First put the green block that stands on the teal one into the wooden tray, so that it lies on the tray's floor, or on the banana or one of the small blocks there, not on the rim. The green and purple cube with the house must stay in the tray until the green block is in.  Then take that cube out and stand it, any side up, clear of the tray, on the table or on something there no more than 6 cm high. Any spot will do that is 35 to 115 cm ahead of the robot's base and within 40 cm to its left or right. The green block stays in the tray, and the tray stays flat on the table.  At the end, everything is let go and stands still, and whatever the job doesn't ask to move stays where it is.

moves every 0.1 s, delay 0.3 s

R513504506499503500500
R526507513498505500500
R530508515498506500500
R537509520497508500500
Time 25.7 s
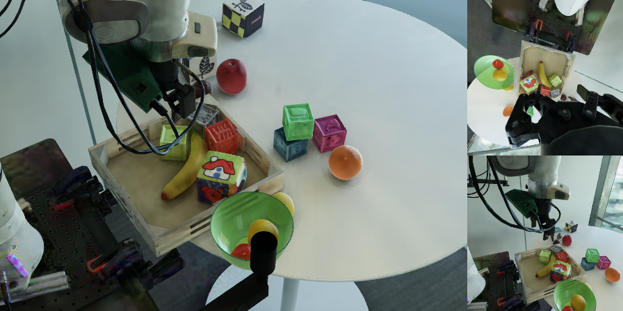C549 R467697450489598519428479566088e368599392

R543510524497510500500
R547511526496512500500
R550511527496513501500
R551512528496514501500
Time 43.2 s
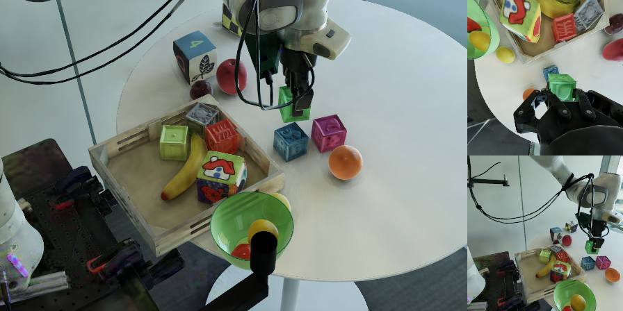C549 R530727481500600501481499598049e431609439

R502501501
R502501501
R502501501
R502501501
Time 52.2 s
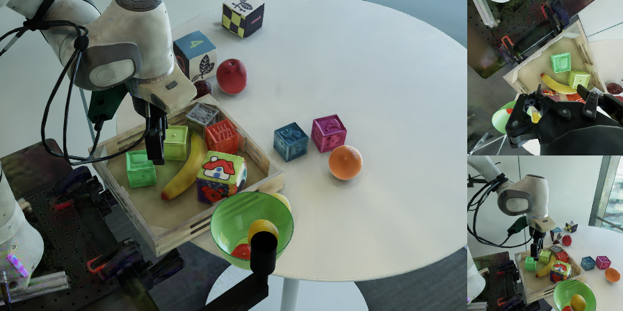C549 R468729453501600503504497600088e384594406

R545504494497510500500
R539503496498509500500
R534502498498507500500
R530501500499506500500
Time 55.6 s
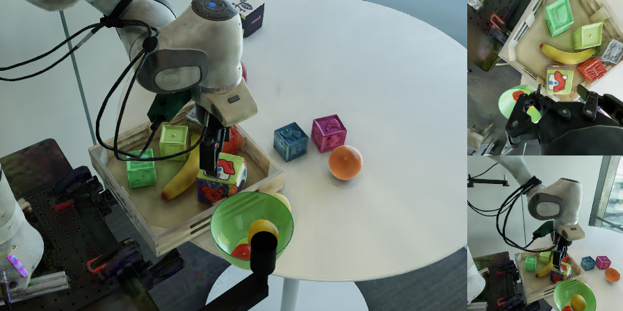C549 R492733449499600500524500597088e405594418

R503520503
R503517504
R503516504
R503516504
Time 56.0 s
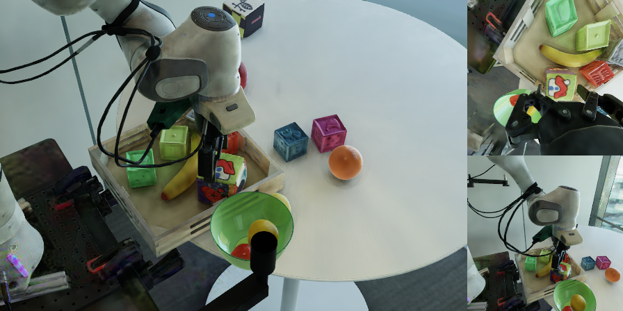C549 R491738449498600499525501597088e408595420

R503516503
R503517503
R503514503
R502511503
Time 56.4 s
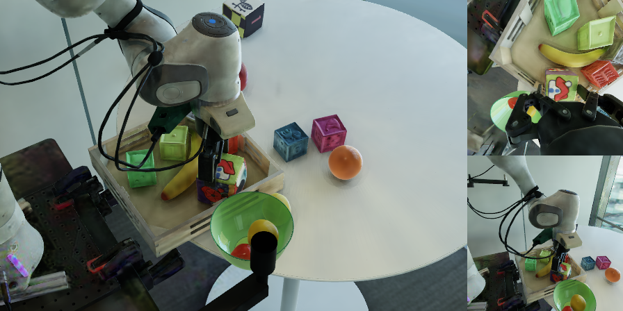C549 R491741449499600499526501597088e411596422

R502509503
R502507503
R503506503
R503506504
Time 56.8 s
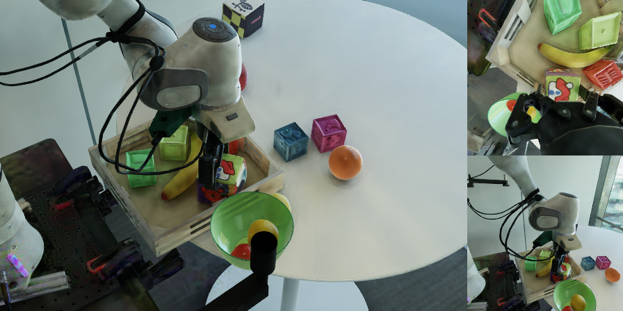C549 R491743449498600499526501597088e412596423

R501506503
R500505501
R500503500
hold
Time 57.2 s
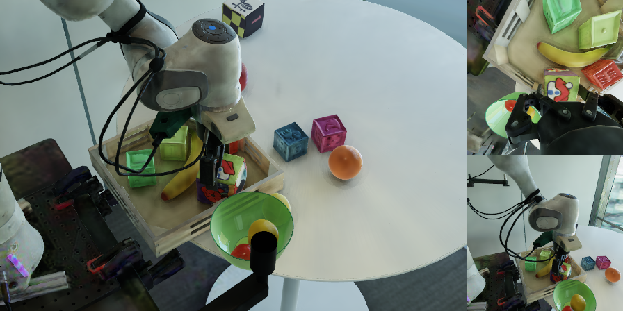C549 R492744450500600500525500597088e413597423

R501499499
R501498499
R500498499
hold
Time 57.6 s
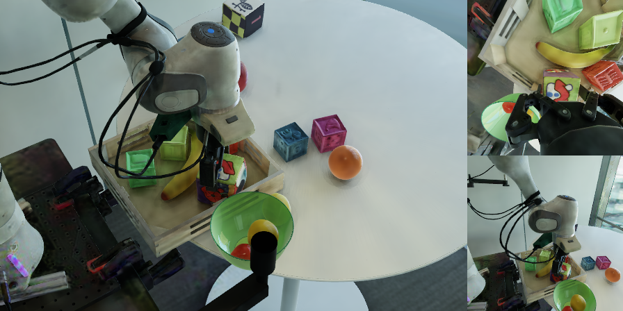C549 R492745450500600500525500597088e414597424

hold
hold
hold
hold
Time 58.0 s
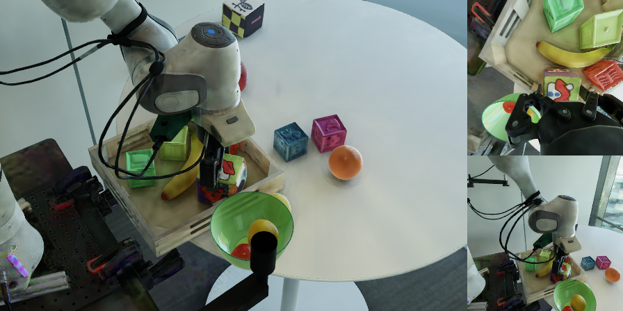C549 R492745450500600500525500597088e414597424

R500498500500501500460
R500498500500501500460
R500498500500501500460
R500499500499501500460
R499500499499501500460
R499500499499501500460
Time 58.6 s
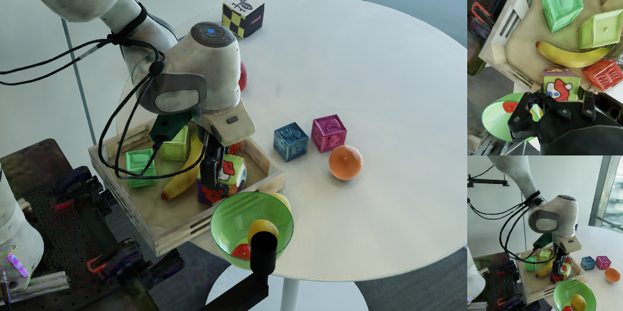C549 R492745450500600501525499597069e413597424

R499500499499501500460
hold
hold
hold
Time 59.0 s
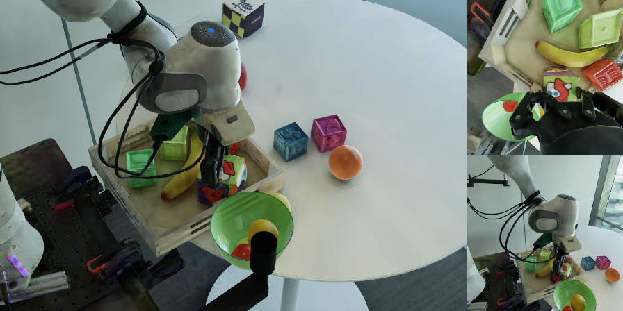C549 R492745450500600501526499597069e413597424

hold
R498488500
R498476500
R499461500
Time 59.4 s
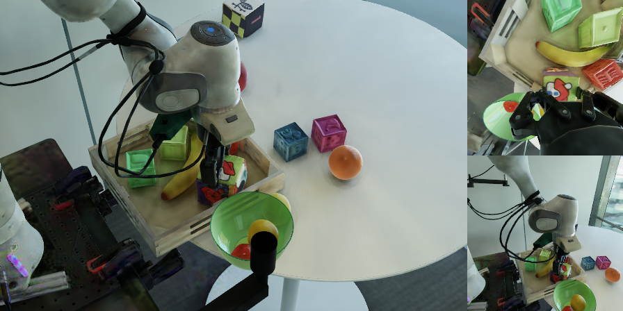C549 R492745450501600500526500597069e413597423

R500449500
R504442498
R507440497
R506457497
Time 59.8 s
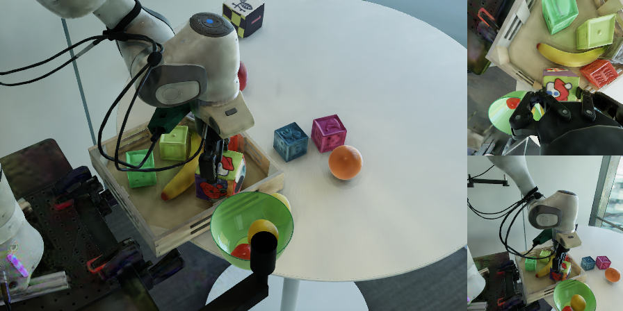C549 R492736450500600499526501597069e406595419

R505475497
R503490498
R503499498
R503501498
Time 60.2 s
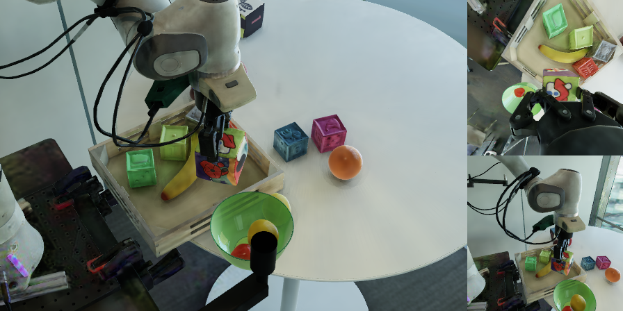C549 R493723450501600500526499597069e399593414

R503501499
R504501499
R504501500
R504501500
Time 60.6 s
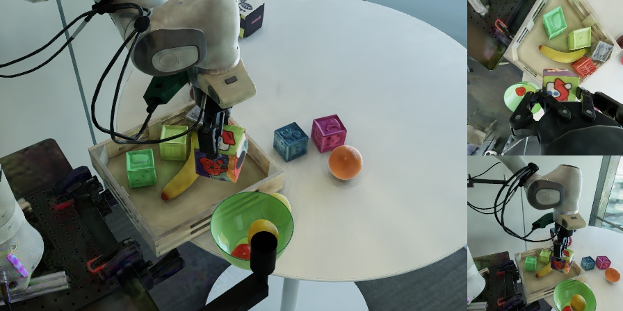C549 R492722449501600500526499597069e398593413

R503501501
R502501501
hold
hold
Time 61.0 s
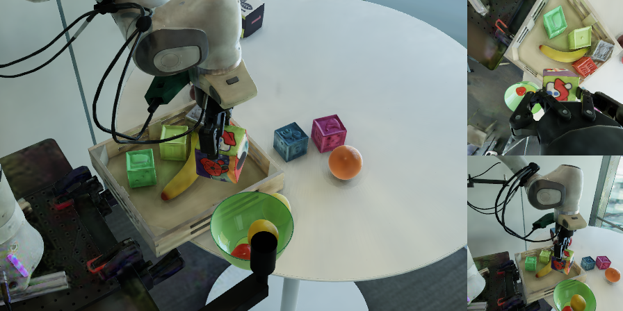C549 R493723449501600500526500596069e398593414

hold
hold
hold
R513498496
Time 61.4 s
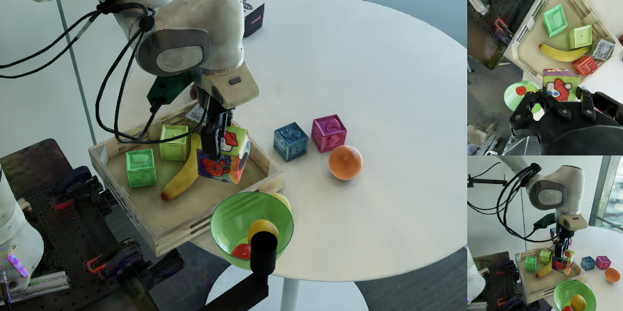C549 R493723449500600500526500596069e399593414

R527497491
R529498490
R537499487
R541501487
R544501487
R547501487
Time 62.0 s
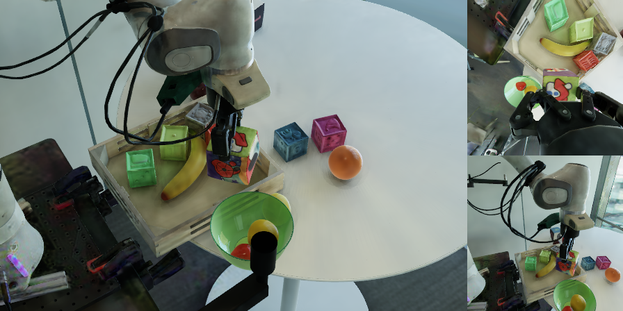C549 R500721446501600499526500597069e403594416

R549501487
R549500487
R549500487
R550500487
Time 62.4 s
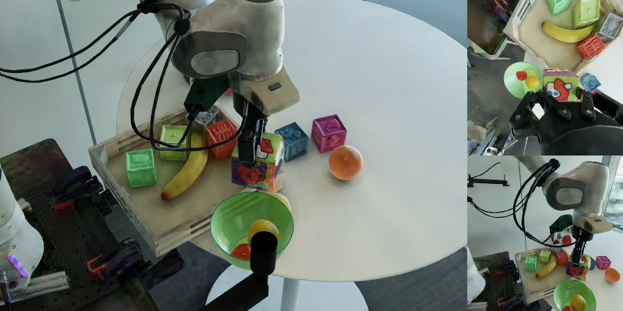C549 R513720441501600499525501597069e410596419

R549501488
R550501488
R551501488
R551501488
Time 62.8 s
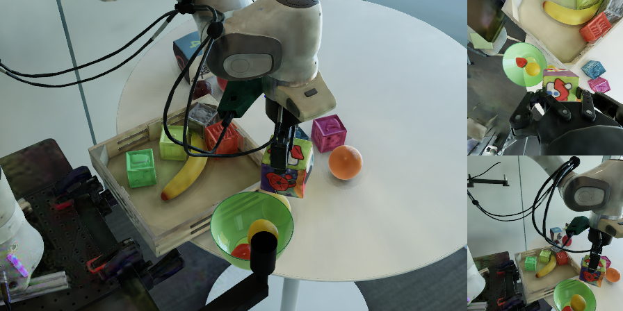C549 R526719437501600499525501597069e420599422

R549510488
R548519489
R543524490
R532535494
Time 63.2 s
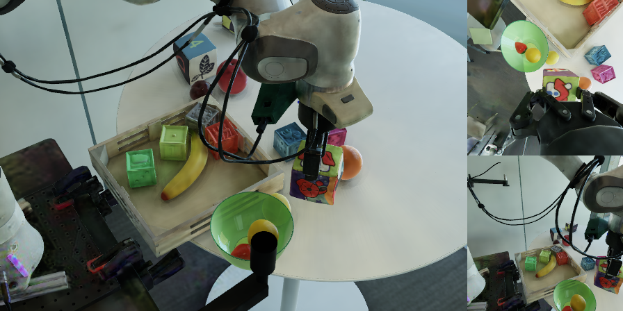C549 R539719432501600499525501597069e429604425

R522542498
R515543502
R512540503
R511534504503500498490
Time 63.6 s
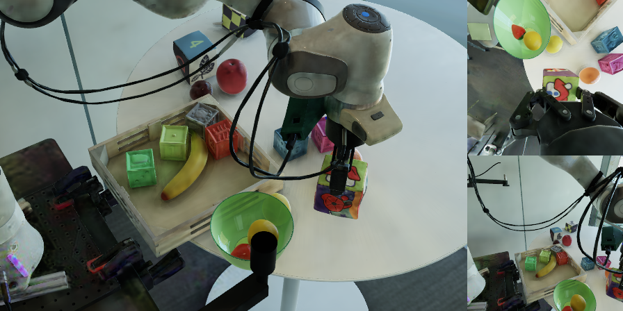C549 R548727429499600498525502597069e439611428

R510527503503500498490
R509522503503501497490
R509515503503501497490
R508512503503501497490
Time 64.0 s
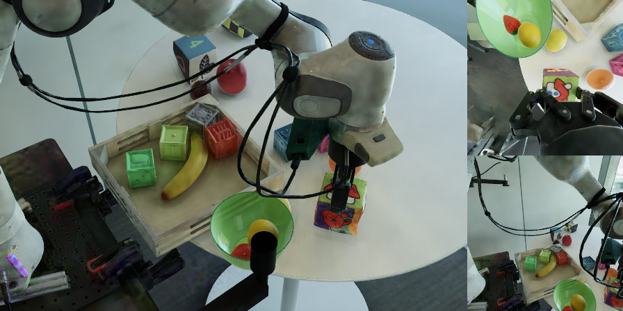C549 R549738429497600497525503597069e444616429

R508511503503501497490
R508511503503501497490
R507512503503501497490
R507512503503501497490
